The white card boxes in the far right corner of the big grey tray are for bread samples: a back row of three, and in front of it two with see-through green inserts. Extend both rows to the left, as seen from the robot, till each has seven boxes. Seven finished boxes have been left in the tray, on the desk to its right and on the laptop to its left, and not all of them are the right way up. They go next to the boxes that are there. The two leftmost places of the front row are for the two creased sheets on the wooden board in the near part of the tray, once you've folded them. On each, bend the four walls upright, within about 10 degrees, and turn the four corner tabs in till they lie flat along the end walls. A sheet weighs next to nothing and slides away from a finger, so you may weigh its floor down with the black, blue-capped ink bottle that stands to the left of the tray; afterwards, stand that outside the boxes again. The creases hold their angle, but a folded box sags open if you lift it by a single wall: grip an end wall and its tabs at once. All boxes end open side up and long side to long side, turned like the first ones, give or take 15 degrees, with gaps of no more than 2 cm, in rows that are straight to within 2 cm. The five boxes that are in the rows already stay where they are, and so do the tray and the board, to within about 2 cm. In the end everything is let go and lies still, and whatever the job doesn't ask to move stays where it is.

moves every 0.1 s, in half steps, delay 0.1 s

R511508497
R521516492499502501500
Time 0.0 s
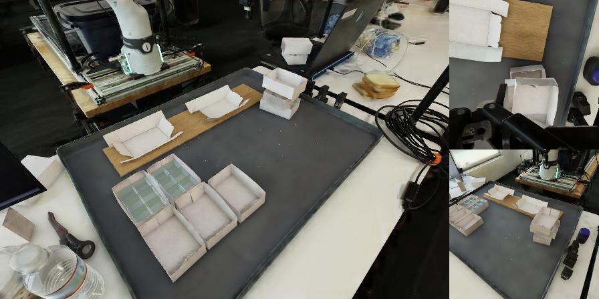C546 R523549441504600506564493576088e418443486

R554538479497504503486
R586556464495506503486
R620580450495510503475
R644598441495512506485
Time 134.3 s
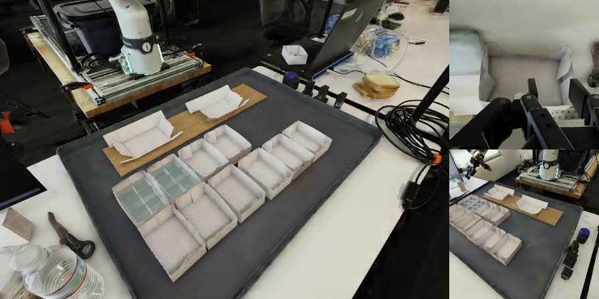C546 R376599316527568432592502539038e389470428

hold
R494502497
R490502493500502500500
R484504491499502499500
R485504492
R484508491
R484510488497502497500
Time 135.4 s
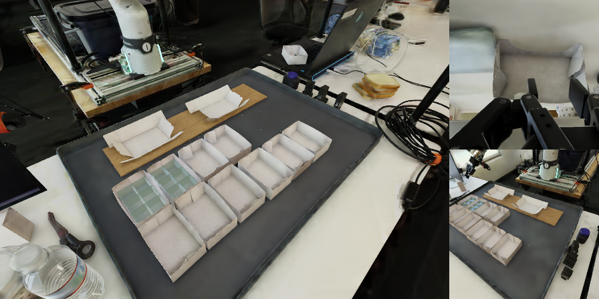C546 R372598314526568431593503537038e388471428

R484514485496500496500
R482512484496500496500
R481512483494500495500
R485512487496500496500
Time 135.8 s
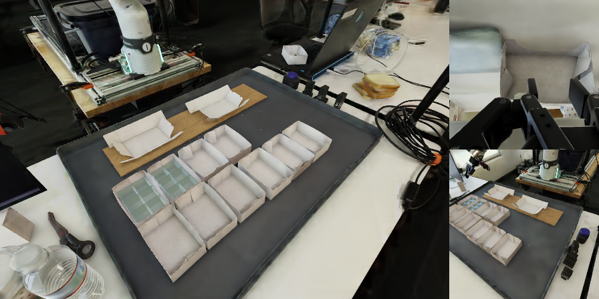C546 R370598313525567430593503536038e388472428

R485514487496500496500
R484514485496500496500
R482514484494500495500
R481514483494500495500
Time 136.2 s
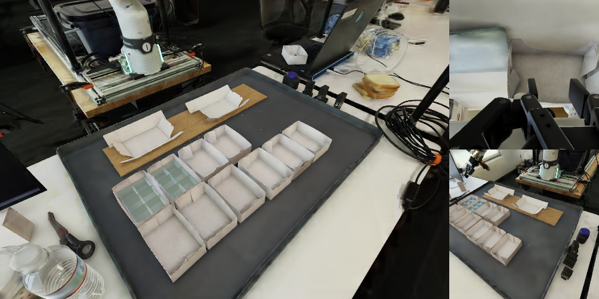C546 R368598312525566429593502535038e387473427

R484514485496498496500
R484514485496498496500
R484514485496498496500
R484514485496498496500
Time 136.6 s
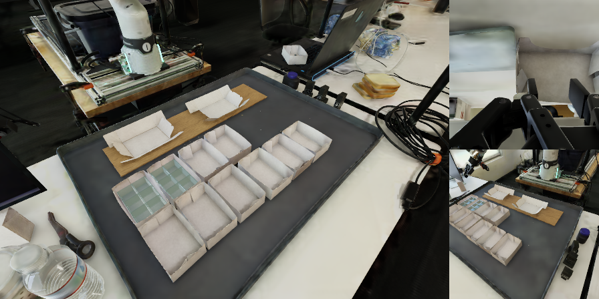C546 R366598311525564428594502535038e385474427

R481514485496500496500
R484514488496498496500
R484514488496498496500
R484514488496498496500
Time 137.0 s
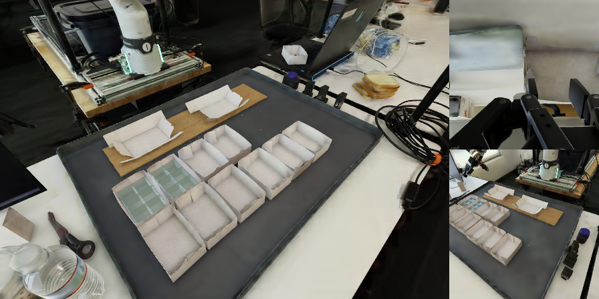C546 R364598309525563427594502534038e384475426

R482516487496500496500
R481516485494500495500
R485516487496498496500
R485514487496498496500
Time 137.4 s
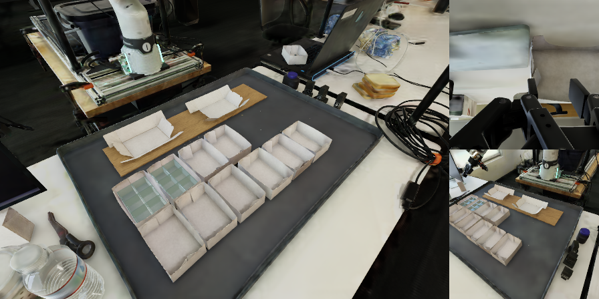C546 R362598308525562426594501533038e383476426

R482514487496498496500
R481514485496500496500
R481514485496500496500
R484514488496498496500
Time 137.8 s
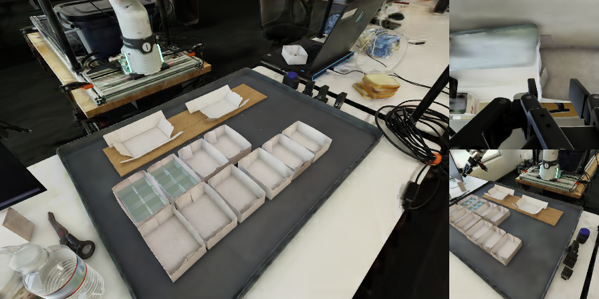C546 R360599307525561425594501533038e382478425

R490514491496498496500
R493514493
R496514496
R497514495
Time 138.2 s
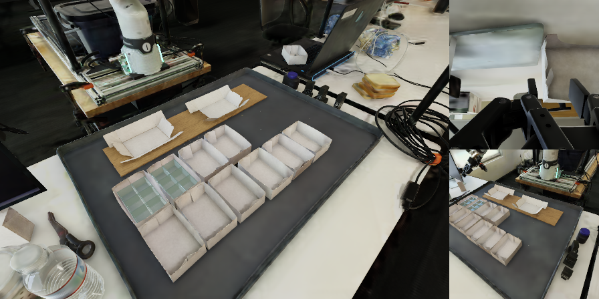C546 R359599306525560424595501532038e381479425

R497512495
R496512496
R497510497
R499504499
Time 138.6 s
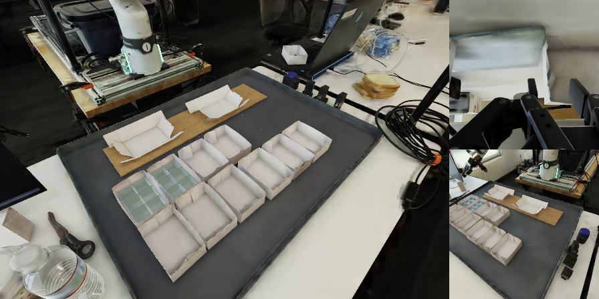C546 R358600306526559424595500533038e381480424

R503500500
R506498500
R504496501
hold
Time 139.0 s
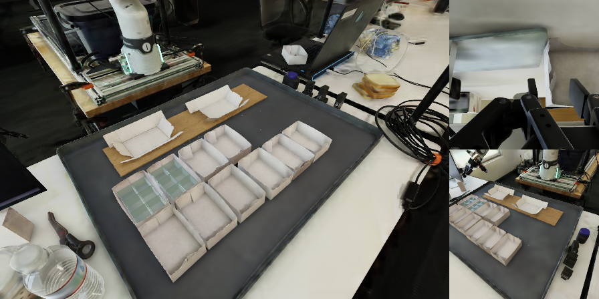C546 R358601305527559424594500533038e380481424

hold
hold
hold
hold
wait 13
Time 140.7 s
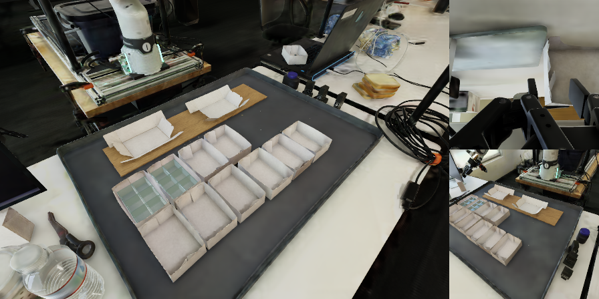C546 R358600305527559424594500534038e380480424

hold
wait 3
R504508490
R508516483
R515528465500502500500
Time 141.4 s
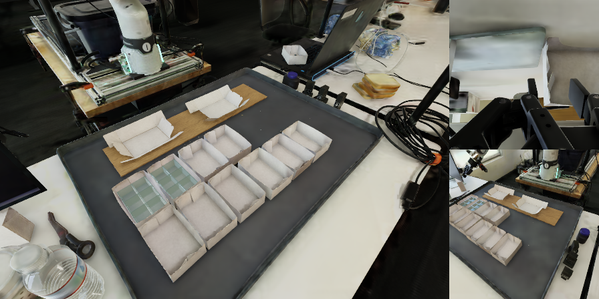C546 R359600306527559424594500534038e380480424

R518542449
R518552438500506500500
R517560430500506500500
R511556434499508499500
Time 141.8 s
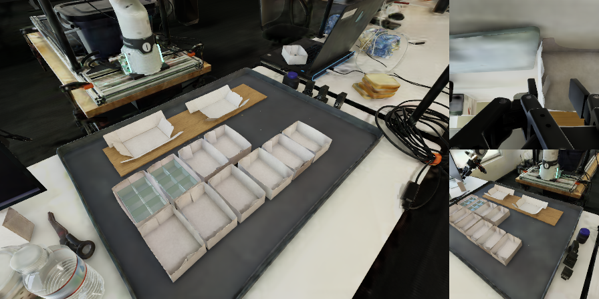C546 R362603302527560425594500534038e381483422

R505550440499508499500
R497538452497506500500
R492528461497506500500
R491520468497506500500
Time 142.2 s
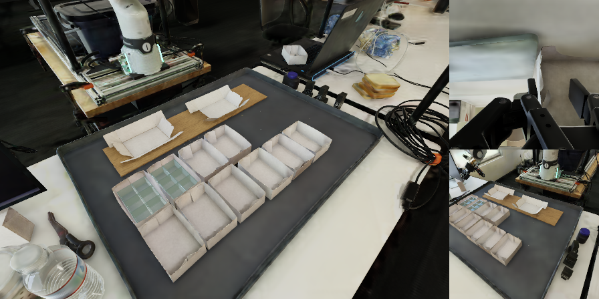C546 R364608297527560425594500533038e381488419

R491518474497506500500
R493516475499506499462
R496516478499504499462
R496518478499504499466
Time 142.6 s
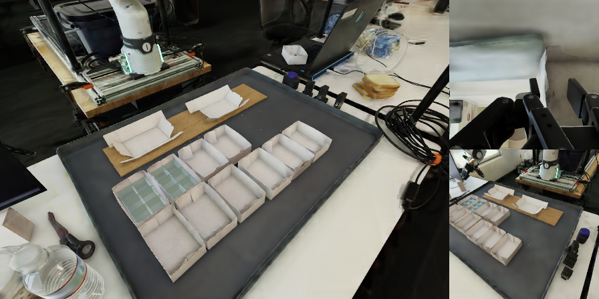C546 R364608296526560424595500533029e381489418

R496518480499504499476
R496514486499502499487
R495508493
R496508499
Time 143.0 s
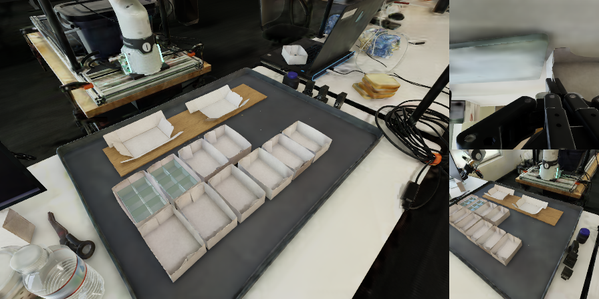C546 R364609294525559423595500531003e381492417

R499508501
R497508503
R497508503
R499508504
R499508504
R497504506
R498502509
R490498532
R484496553
R478494585
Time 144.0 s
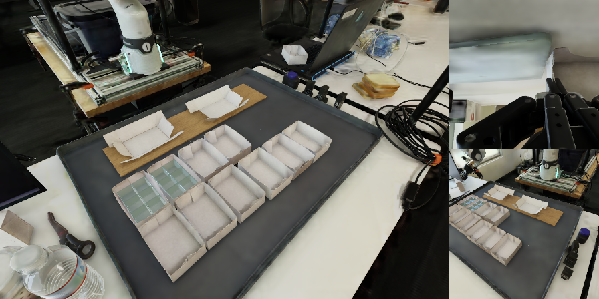C546 R363609293525559423595500530003e381492417

R469492615
R469486631
R471480635
R482448610
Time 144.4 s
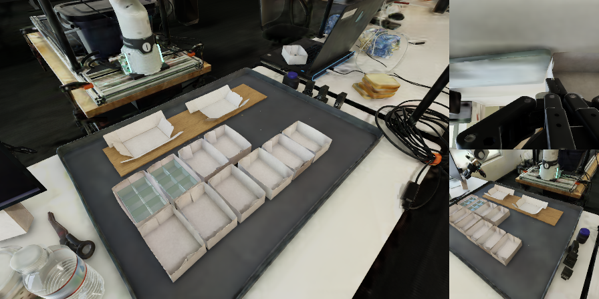C546 R359609302524559423596499530003e379488420

R493416583
R504390555
R516374536496494502497
R523396531497494500497
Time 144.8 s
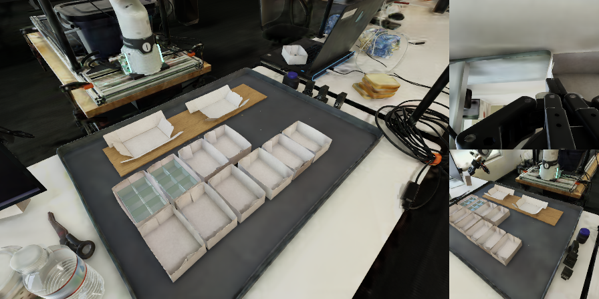C546 R355603310522559423596500528003e379480425

R523426531500494500497
R524456533501494499497
R523476531503492497497
R523482529503494497497
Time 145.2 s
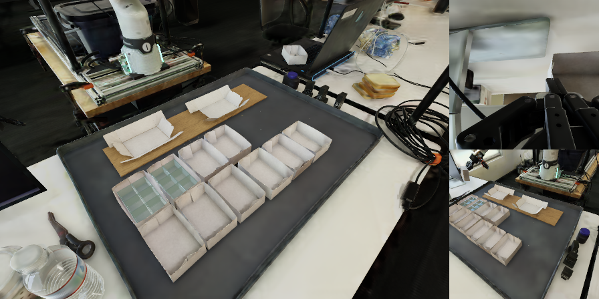C546 R355594311522559422596501528003e381474429

R520482526501494499497
R518480522501494499497
R518478522501494499497
R515478519
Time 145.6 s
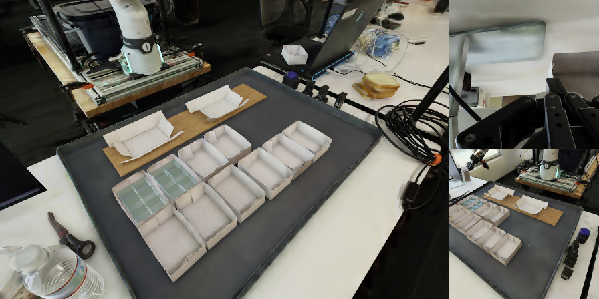C546 R356594312523559423596501529003e381473430

R514480515
R508486510
R503494505
hold
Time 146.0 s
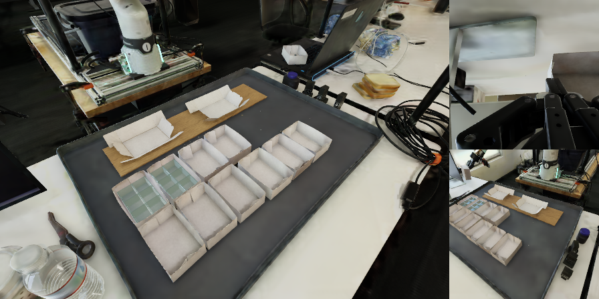C546 R358591314524560424595501531003e383470432

R497504497
R497506495
R498504493
R498504493
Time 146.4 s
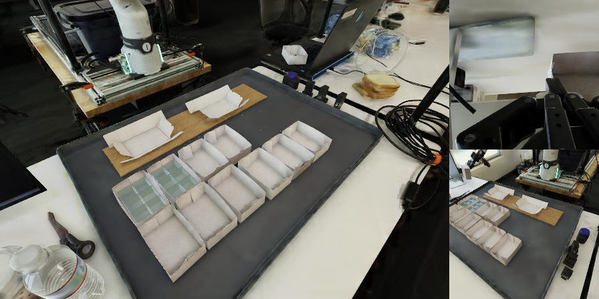C546 R358591315525559424595500531003e382470432

R498504493
R497506495
R497506495
R497506495
R497504495
R497504495
R497502495
R497502497
hold
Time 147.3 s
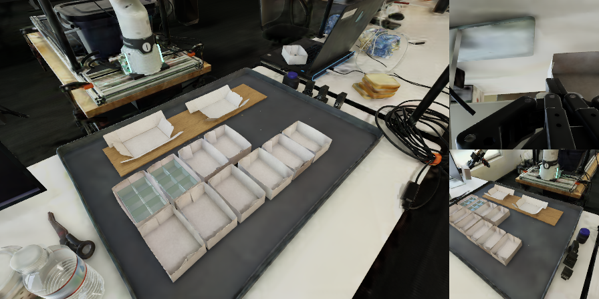C546 R358591314525559423595500531003e382470432

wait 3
R512488508504500498497
R525474514507502495497
R561472533519504488497
R594468554529508483497
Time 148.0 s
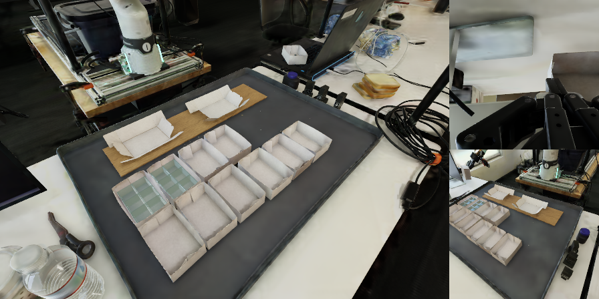C546 R359591314526560424595498531003e383470432

R633476582543512479497
R660480600551514476497
R672484614557518476497
R671486621560520476498
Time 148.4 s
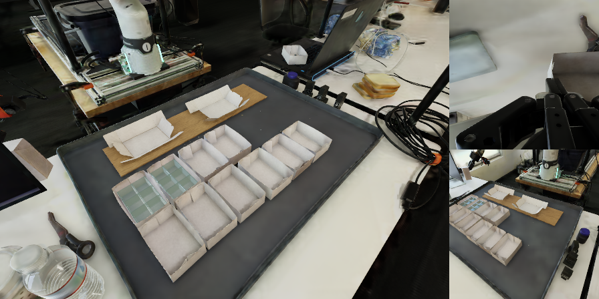C546 R377590320532569435595480525003e390464435

R664488623560522478497
R658488623558524480497
R654490622559526483497
R652490621559526483497
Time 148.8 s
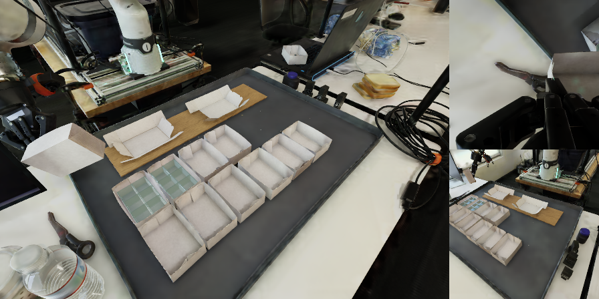C546 R404590334538581455592462510003e401457440

R651490619559526485497
R652490618559526485497
R655488618559528485497
R654488616559528485497
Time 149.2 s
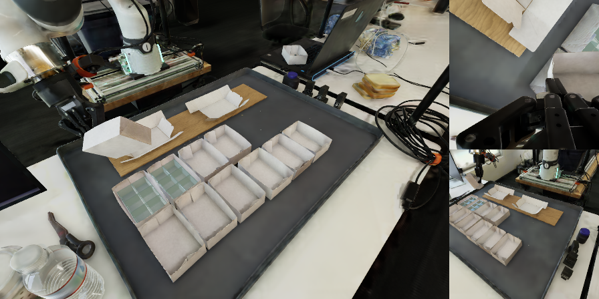C546 R429591348542588477588454487003e410453445

R652488615559528488497
R652488612559526491497
R650490611562526494497
R650490608561526495497
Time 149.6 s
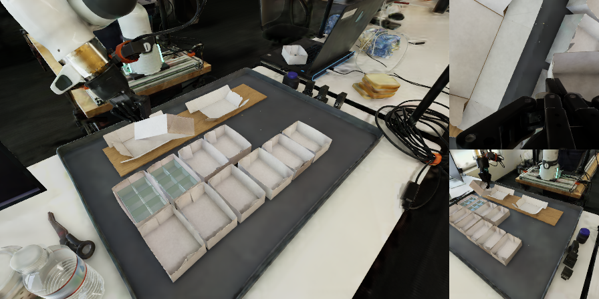C546 R454592363547588498582456463003e415452447

R651490601562526497497
R654490595562524497497
R656494589562524499497
R658500585564524501497
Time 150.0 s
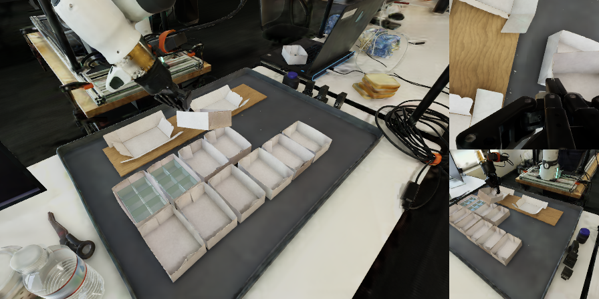C546 R478590379550584519575468443003e421453447

R655506582562522502497
R650508578561520504497
R624518563553516504497
R602528548545514503497
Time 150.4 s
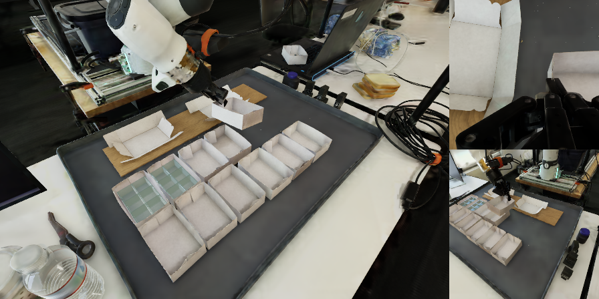C546 R501591392552576538570488429003e426457441

R564546528531510501497
R536560511521508500497
R517560502514508499497
R510556498508506500497
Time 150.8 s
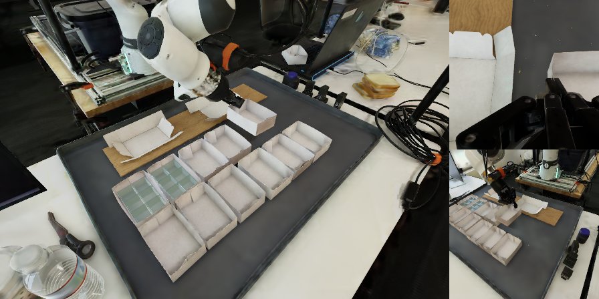C546 R510598397552571547568499427003e429463434

R508542494504506501497
R507528493
R507514493
R505506494
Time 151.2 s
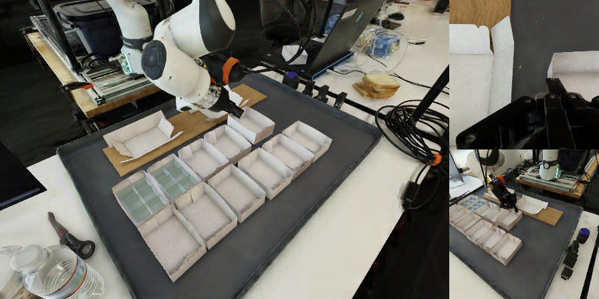C546 R511604397553569549567501426003e430468429

R504502496
R503502497
R504502498
hold
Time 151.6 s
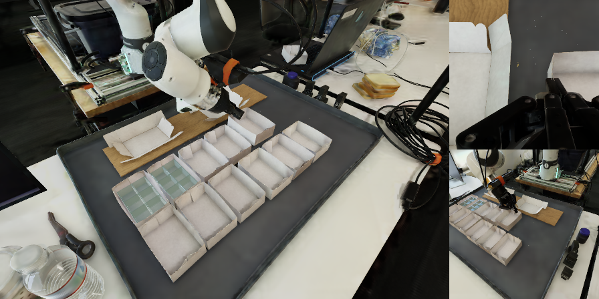C546 R511604396553570548566501425003e430468428

hold
hold
hold
R497496500
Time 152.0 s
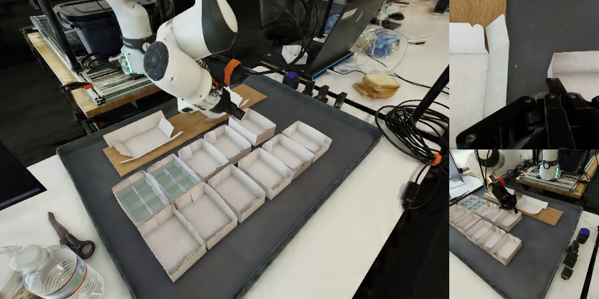C546 R512605396553570548566501425003e431468428

R497496500
R499496501
R499496501
R499496501
R499496501
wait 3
R497500503
R499500504
R499500504
R499500504
R499500504
R499500504
hold
hold
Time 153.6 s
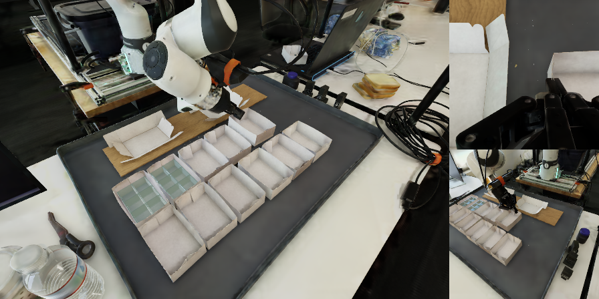C546 R512604396553570548566501425003e431468429

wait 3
R500504500
R499510499
R499520499
R497528497
R497532495
R497538492
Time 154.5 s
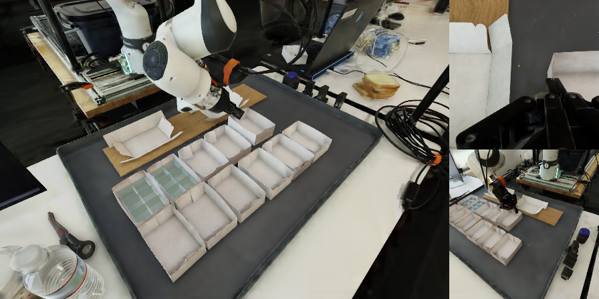C546 R511605397553570548566501425003e431468429

R498536490
R499532489
R504526487
R504522487
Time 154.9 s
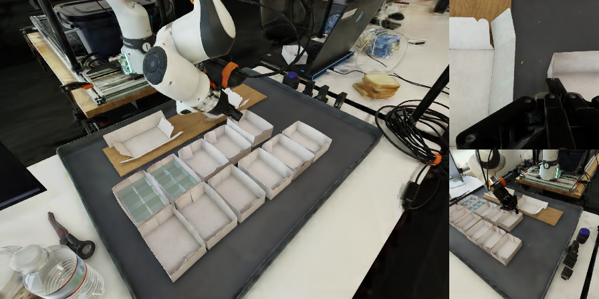C546 R510607398553570548566501425003e431469428

R506518487
R505512488
R505506491
R504502496
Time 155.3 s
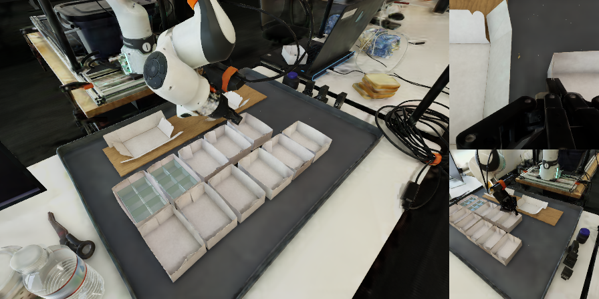C546 R510610396553570548566501425003e431471426

hold
hold
hold
hold
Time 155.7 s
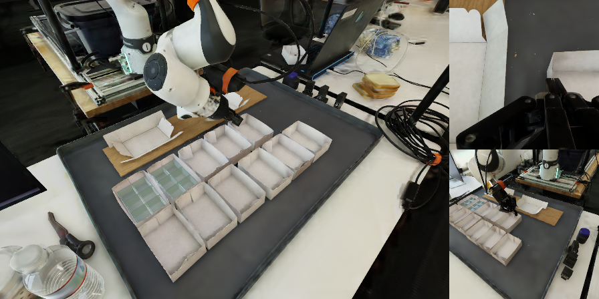C546 R511610396554570547566501425003e432471426

R500500503500500500519
R500500503500500500519
R500500503500500500517
R500498503500500500507
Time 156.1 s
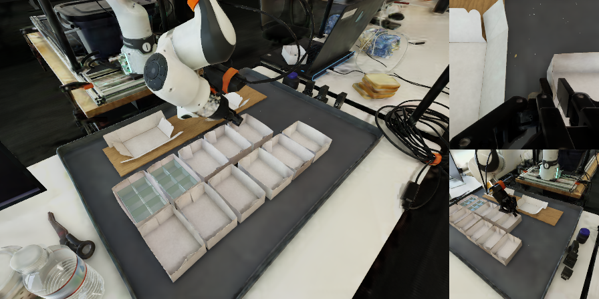C546 R511610396554570548566501425018e432471426

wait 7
R497484500
R497472500
R499444504
R502418510499498501500
R516420539493494502500
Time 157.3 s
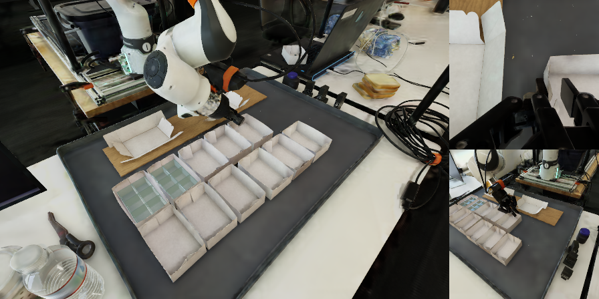C546 R512608395554570547566500425022e432470427

R529430566489492503500
R553450609482486508500
R568468636474482511500
R581476653467478513505
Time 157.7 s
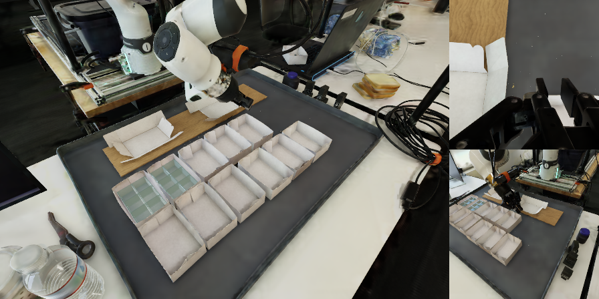C546 R519599403552572545570495428022e434463435

R582478660464476513505
R581476656464476513505
R578474650464476513500
R579474643464474513500
